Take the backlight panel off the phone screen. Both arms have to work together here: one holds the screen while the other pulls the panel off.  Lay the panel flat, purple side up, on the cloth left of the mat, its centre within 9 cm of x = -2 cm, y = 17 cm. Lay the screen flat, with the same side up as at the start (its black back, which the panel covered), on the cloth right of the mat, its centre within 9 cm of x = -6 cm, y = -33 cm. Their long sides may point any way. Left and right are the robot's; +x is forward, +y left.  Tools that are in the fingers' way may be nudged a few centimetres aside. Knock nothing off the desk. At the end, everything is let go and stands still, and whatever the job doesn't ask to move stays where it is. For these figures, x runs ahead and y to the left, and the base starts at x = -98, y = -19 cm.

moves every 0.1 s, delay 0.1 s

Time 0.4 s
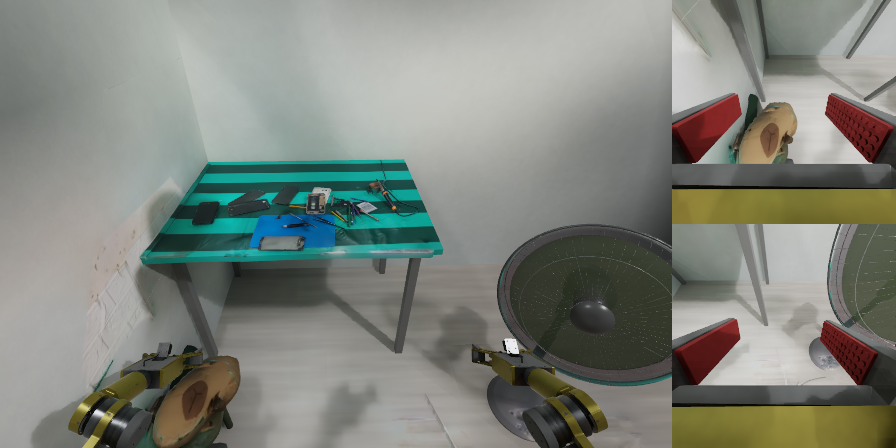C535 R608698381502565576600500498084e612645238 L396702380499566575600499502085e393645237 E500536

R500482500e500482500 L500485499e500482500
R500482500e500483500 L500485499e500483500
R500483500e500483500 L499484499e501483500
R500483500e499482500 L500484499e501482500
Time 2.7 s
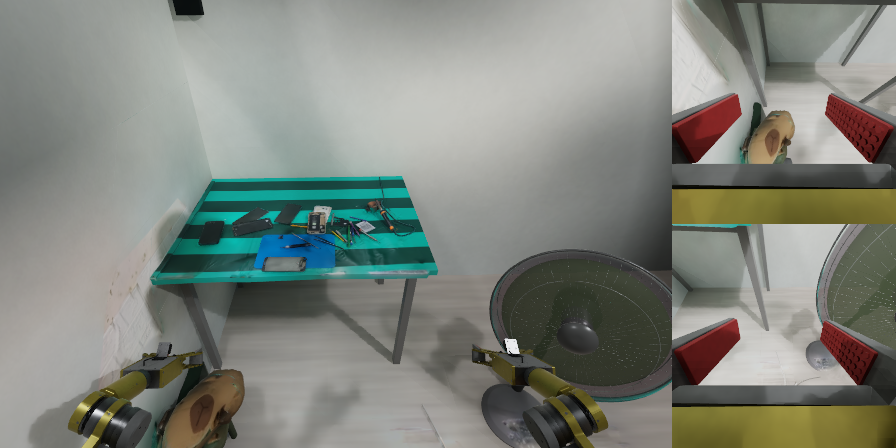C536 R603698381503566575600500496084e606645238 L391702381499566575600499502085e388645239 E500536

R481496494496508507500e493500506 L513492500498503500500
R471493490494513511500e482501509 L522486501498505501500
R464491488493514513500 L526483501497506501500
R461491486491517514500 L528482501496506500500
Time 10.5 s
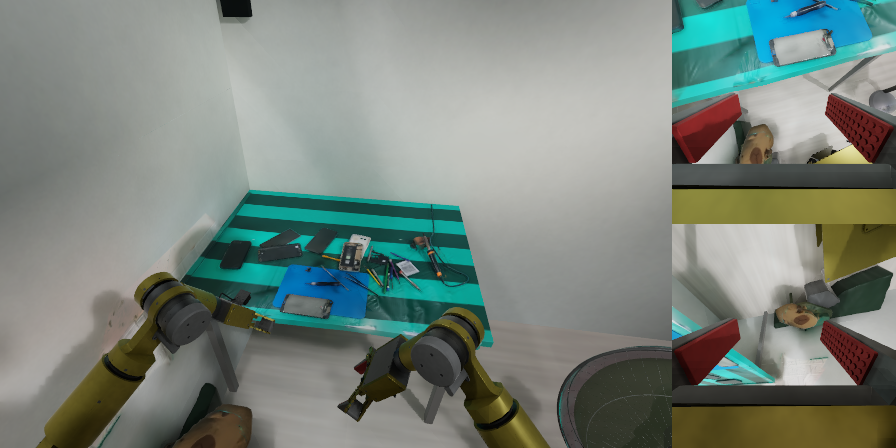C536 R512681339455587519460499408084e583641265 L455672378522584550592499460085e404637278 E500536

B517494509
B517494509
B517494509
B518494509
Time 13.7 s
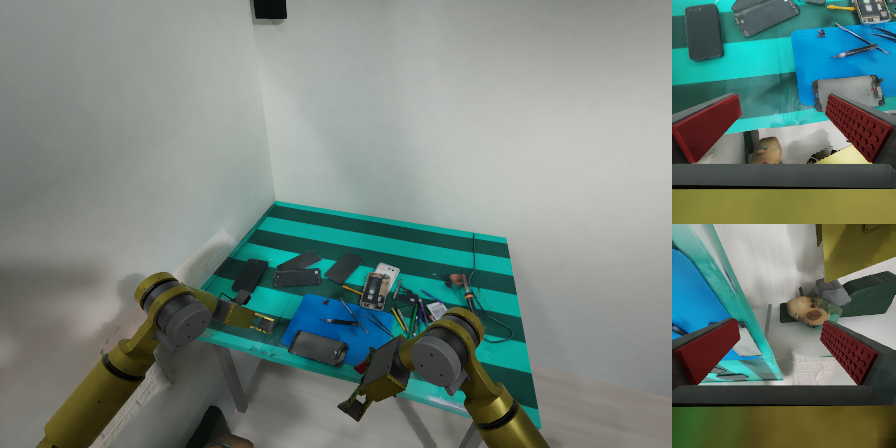C536 R506680341455587519459499409084e576640265 L450670380523584550591499459085e397636280 E500536

B518496509
B518496509
B518496508
B518496508
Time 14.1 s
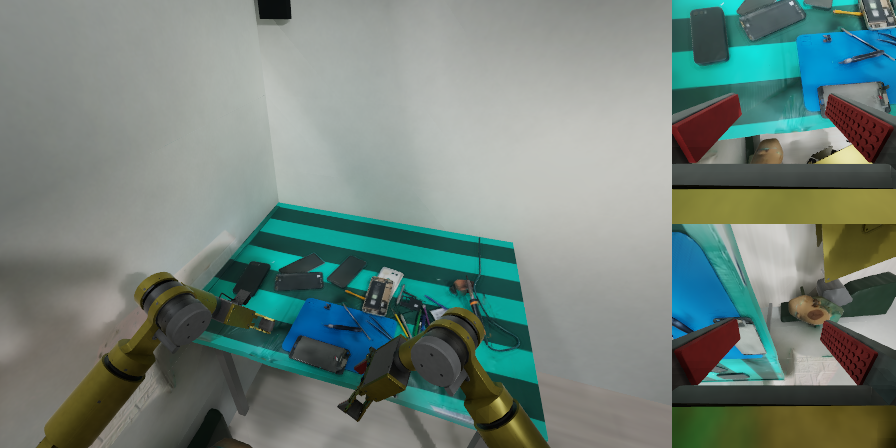C536 R503681346455587519459499409084e573641270 L447672385522584550592499460085e395637285 E500536

B519497509
B519497509
B519497509
B519496509
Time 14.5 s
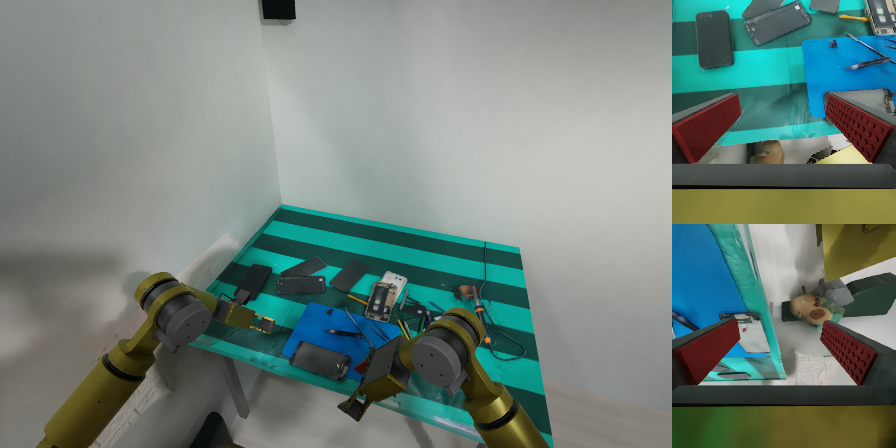C535 R504682339455587519459499409084e574642263 L448672378523584550591499459085e396637278 E500536

B518496509
B518496509
B518496509
B518496509
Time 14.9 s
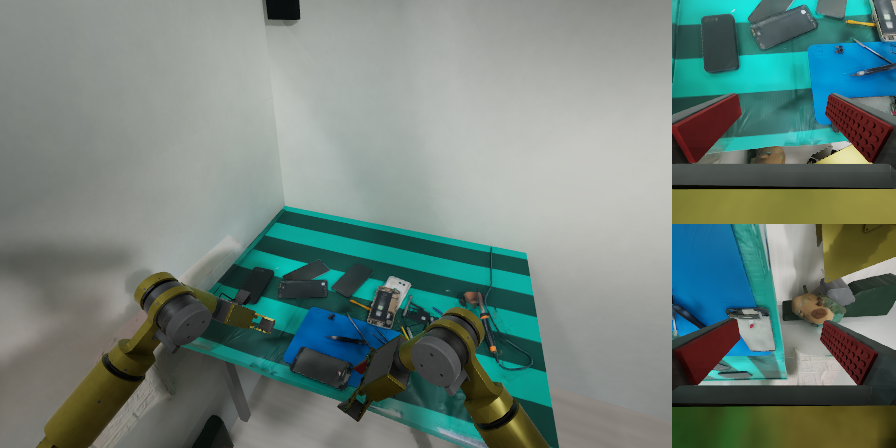C536 R506681341455587520458499409084e576640265 L450671381523584549591499459085e397636282 E500536

B518496509
B518497509
B519497509
B519497509
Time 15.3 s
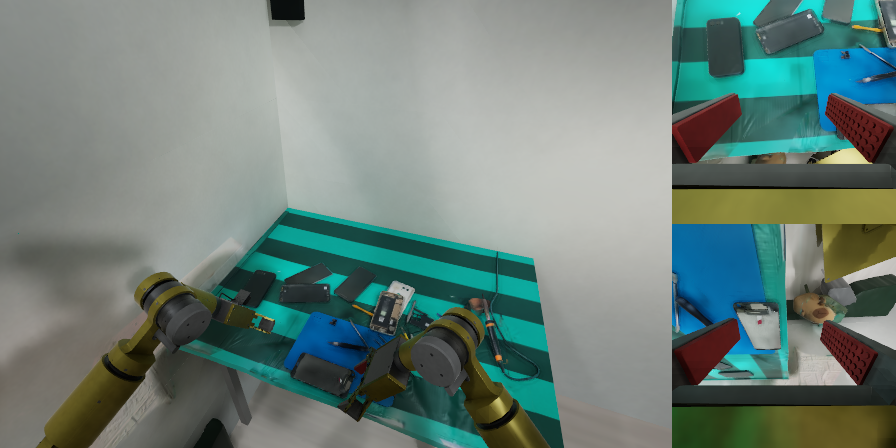C535 R507677346455587519459499409084e578637270 L451667385523584550591499459085e399633285 E500536

B519496509
B518496509
B518496509
B518496509
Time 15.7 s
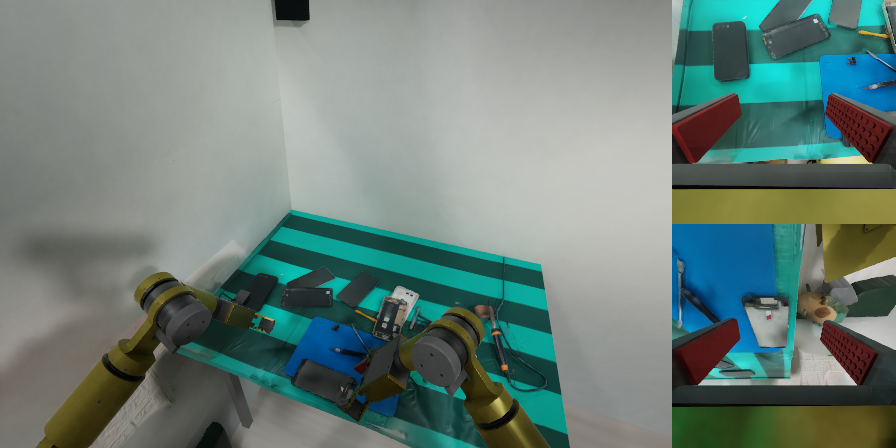C535 R511676346455587519459499409084e581636271 L454667386523584550592499460085e403632286 E500536

B518496509
B514497506
B509499504
hold
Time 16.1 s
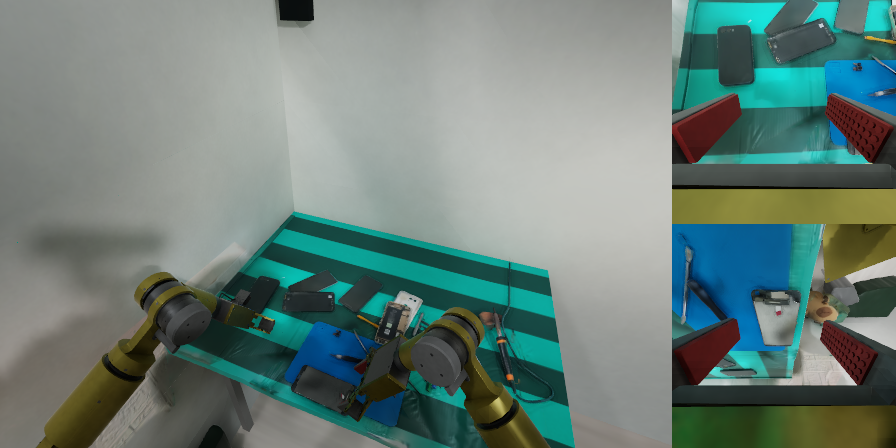C536 R509678342455587519458499409084e578638266 L452668382523584549591499459085e400633282 E500536

hold
hold
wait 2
R497501501500500499493
R494502503500500499493
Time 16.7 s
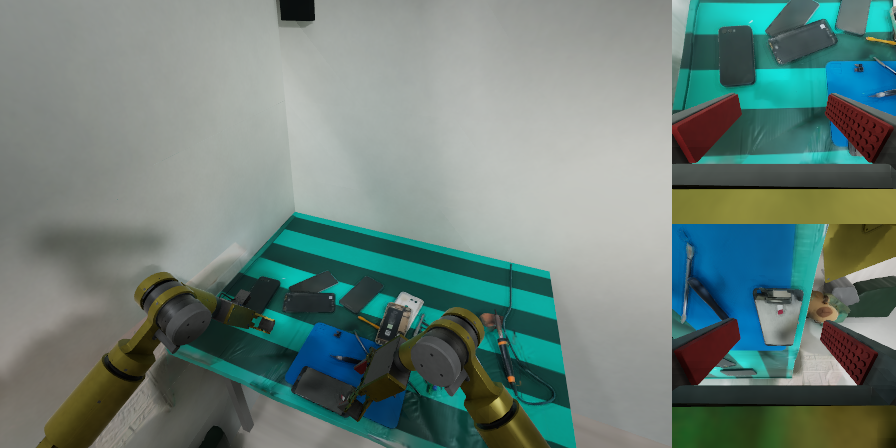C536 R508678342456588520458499409083e578637267 L452668382523584549591499459085e400633282 E500536

R484505508500500500495e509496516
R476509512e509493523
R474512515
R470513515500500498500
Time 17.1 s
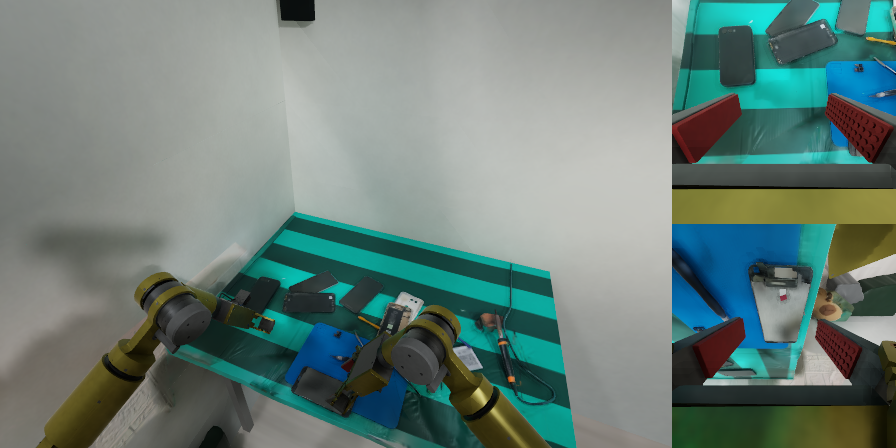C536 R501681347456588520458500409076e579635273 L452668382523584549591499459085e400633282 E500536

R471512514e495485523
R475512512e501486524
R487512509
R495512504
